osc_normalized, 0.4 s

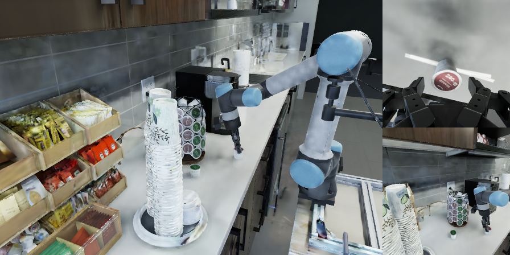R 357 -19 54, -26 -11 -96, 36 -93 1, 70. Camera 66 1139 645, 39 -84 -39, -91 -42 0

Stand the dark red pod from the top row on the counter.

[-0.003, 0.001, 0.318, 0.000, 0.000, 0.000, -0.66]
